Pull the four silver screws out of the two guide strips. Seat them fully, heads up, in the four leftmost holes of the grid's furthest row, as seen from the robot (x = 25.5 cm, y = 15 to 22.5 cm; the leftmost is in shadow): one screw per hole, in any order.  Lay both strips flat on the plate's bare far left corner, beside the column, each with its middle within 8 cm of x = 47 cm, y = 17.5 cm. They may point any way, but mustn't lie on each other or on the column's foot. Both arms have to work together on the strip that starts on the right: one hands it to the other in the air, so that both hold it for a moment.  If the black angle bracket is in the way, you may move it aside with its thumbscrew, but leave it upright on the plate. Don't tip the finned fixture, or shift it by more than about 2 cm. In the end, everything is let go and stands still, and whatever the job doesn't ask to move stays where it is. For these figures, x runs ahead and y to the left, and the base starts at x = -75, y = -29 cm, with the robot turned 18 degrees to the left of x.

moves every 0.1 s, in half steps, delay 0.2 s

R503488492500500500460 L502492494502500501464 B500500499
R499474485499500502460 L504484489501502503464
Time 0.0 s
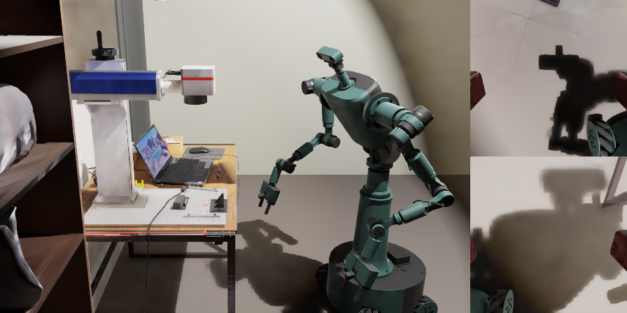C521 R538797826469595491470500595086e623703863 L616798639466593489471501596086e706698662 E500539

R496450475499500504463e495494528 L500472481503504505479
R493430470498500506481e490492537 L499460477504504506494
R494406462497498508492 L496444467506504508500
R496390454497500508500 L494432460507506511500
R496384448497500508500e487502500 L492424455507508511500
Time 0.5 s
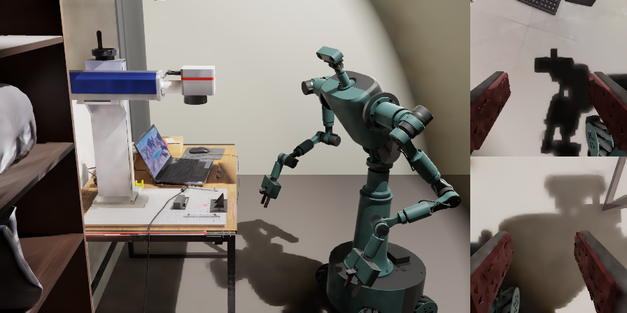C521 R538782820467594490470500595036e623703865 L615788634461592493473495596051e710694652 E500539

R494382448497500508500e475506498 L492420455507508511500
R494380449498498506500 L492420455506508513500
R490378448497500508500 L492420453506508513500
R491378444497500508500 L494418456509508511500
R495378446496500507500e442516447 L494418456509510511500
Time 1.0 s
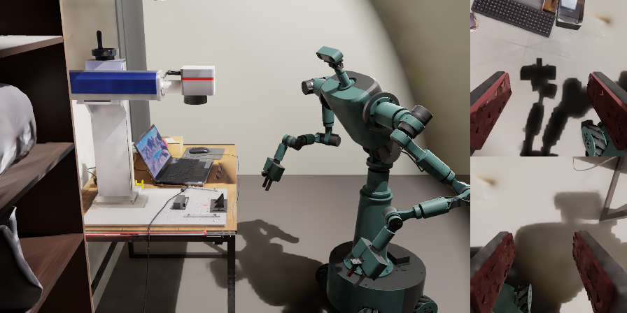C521 R539750806462592489470499595036e619704859 L612767621450587502480486597050e717681630 E500539

R496378448496500507500e431512441 L492422455507510511500
R494380448497500509500 L494426462507508511500
R495380444497500509500 L495438469506506508500
R497382446497500508500 L497452476506506506500
R497394453496500507500 L500464481504504506500
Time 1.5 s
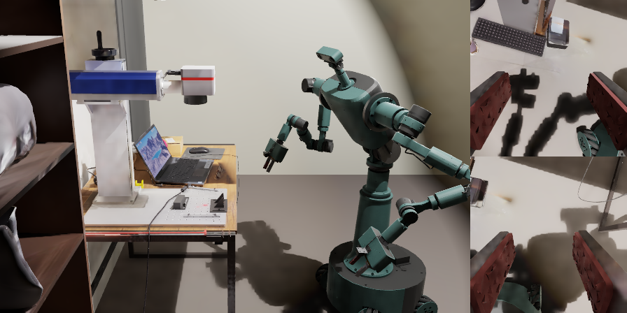C521 R539718792457589487470499595036e605706841 L609747609441580511488478597050e719661609 E500539

R495410458496500505500e425474421 L502478486503502503500
R495436471498500506500e440476446 L502490494
R494456479 L501496503
R496478488 L501498504
R497492497
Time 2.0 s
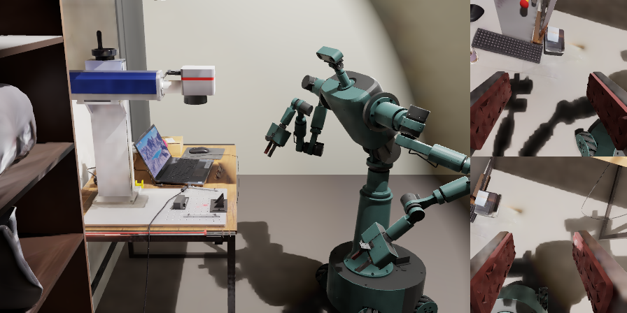C521 R539698783454587485469500595036e590702821 L609741606439578514491475596050e718650602 E500539

R496496499
R496498499
R496498499
R494498498
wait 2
L498498499e496494494
L493492496499504496500e487488483
L485484493499506491500e473482472
